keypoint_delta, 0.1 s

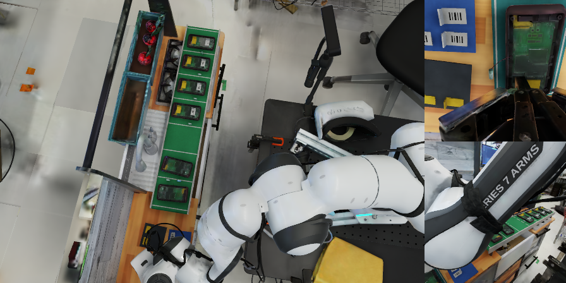R -200 1254 -143, -18 98 1, -7 0 -100, 1. Camera 1291, 0 97 25, 100 0 0

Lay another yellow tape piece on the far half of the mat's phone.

R501499501503500496504500505
